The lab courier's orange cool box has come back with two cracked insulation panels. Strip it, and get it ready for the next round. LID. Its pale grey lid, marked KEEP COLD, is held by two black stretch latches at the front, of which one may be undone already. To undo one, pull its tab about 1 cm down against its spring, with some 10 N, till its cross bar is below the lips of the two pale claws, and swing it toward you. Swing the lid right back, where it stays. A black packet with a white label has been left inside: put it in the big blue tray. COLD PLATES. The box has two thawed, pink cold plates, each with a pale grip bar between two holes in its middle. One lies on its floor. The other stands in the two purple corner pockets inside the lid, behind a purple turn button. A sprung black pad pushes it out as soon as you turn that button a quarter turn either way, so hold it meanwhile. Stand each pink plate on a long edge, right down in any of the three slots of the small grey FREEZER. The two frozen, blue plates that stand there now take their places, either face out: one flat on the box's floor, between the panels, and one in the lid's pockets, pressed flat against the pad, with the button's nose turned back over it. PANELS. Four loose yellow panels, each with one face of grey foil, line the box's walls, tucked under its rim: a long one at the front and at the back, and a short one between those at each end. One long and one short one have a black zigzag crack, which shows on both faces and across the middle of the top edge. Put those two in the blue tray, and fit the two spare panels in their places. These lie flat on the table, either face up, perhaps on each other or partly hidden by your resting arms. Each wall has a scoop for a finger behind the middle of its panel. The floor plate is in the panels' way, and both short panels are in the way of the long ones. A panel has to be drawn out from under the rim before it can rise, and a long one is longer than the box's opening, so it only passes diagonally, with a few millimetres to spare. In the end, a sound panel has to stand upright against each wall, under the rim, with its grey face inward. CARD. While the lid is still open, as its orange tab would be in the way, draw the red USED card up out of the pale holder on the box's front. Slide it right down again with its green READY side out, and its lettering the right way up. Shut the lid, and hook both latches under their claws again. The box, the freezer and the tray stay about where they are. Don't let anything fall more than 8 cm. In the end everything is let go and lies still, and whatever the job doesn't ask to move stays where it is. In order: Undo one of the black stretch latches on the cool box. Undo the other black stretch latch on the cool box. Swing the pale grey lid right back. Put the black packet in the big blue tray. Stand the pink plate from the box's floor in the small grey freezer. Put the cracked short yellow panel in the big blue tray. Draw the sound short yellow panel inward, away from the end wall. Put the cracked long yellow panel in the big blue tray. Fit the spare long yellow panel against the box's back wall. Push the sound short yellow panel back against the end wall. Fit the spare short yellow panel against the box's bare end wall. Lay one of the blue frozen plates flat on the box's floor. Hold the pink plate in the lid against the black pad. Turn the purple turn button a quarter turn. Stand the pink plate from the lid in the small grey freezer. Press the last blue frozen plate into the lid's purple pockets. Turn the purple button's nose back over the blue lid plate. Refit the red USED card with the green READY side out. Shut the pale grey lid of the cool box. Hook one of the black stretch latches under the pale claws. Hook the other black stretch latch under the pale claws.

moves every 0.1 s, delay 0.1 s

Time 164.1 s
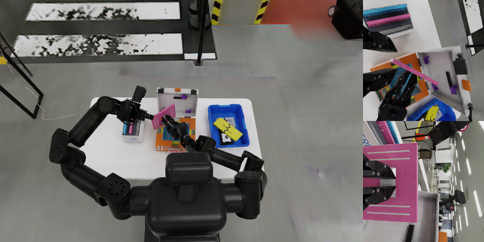C561 R480781417435512575576499565014e594753327 L464758405526587541591491460035e396709328

R473493488502474501490e494494512
R476495490502477501490e488497511
R482493494502484501490
R490492500502491501490
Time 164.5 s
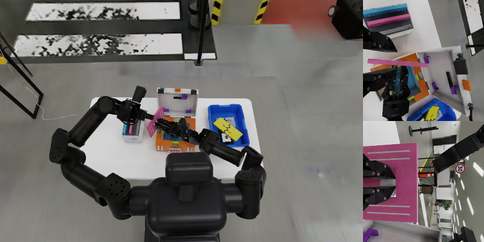C561 R470782410412513546546499589014e592751332 L464758405526587541591492460035e396709328

R493492499502495501490
R496492500
R497492500
R497492499
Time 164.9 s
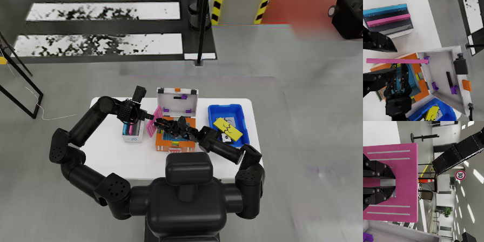C561 R469782410410513541541499591014e591750333 L464758405526587541591492460035e396709328

R497492499
R497492499
R497493500
R498496500
R499497500
